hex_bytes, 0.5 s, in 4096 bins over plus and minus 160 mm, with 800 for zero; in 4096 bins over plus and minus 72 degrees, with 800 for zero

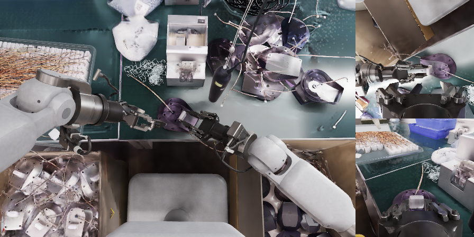R 18 903 207, -74 50 46, 53 0 85, 29. L -65 749 168, 61 79 8, -71 50 50, 87. Camera 951, 0 98 22, 100 0 0

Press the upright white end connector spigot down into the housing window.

80C7FF7ED800800800FFF800800800800800800002
